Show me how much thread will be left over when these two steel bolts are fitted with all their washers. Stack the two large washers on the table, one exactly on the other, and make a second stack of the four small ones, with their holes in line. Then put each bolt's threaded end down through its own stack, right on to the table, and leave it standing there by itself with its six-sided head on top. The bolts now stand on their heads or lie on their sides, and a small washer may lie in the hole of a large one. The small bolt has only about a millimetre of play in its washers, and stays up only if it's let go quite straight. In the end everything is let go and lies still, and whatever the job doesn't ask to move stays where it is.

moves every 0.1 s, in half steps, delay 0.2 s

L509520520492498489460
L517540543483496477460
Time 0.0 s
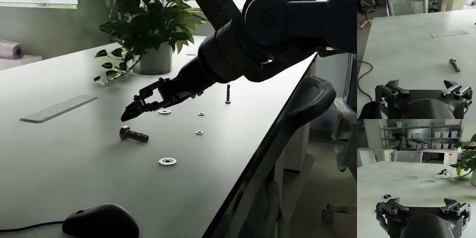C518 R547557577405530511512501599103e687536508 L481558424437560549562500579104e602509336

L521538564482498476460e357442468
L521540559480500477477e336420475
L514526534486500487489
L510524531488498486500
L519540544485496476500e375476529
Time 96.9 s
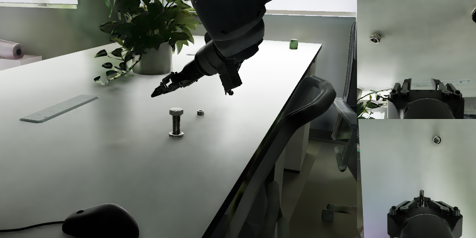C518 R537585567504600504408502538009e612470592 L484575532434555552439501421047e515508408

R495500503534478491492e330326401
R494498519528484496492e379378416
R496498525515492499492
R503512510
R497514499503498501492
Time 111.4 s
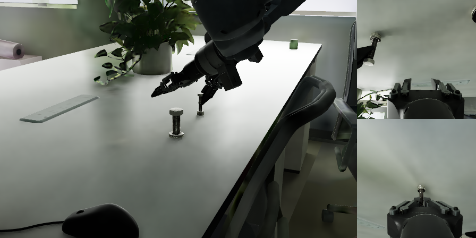C518 R514584537443571458559499419009e622475595 L484575532434555552439501421047e515508408

R501502502500500500524
R501502502500500500524
R501500502500500500520
R500498500500500500506
hold
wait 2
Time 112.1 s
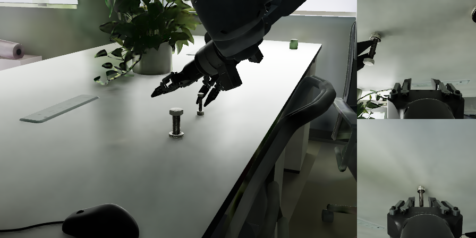C518 R514584537444571458559499419031e623475595 L484575532434555552439501421047e515508408

R507488505
R516478512
R527460524
R536450528
R543430533
R550416534
R542412532
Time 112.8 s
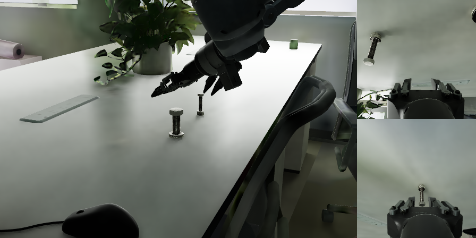C518 R520576543444571458559499419031e633471595 L484575532434555552439501421047e515508408

R532416526
R515448510
R501480502
R500498496
hold
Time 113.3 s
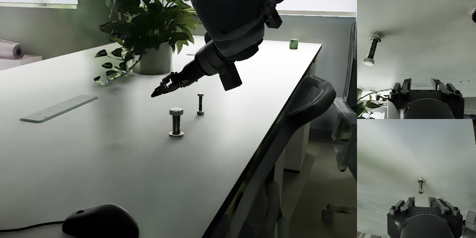C518 R529560549443571458559499419031e651466594 L484575532434555552439501421047e515508408

hold
hold
hold
hold
hold
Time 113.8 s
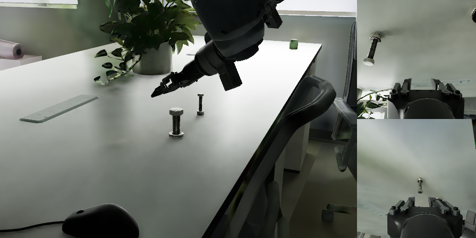C518 R529560549444571458559499419031e651466594 L484575532434555552439501421047e515508408

hold
hold
hold
hold
hold
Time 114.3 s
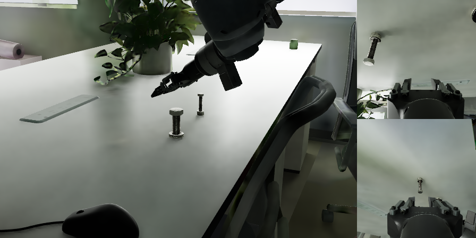C518 R529559549444571458559499419031e651466594 L484575532434555552439501421047e515508408

hold
hold
hold
hold
hold
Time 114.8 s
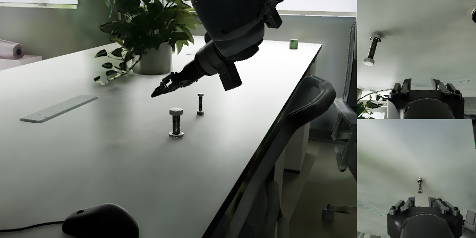C518 R529559549444571458559499419031e651466594 L484575532434555552439501421047e515508408

done
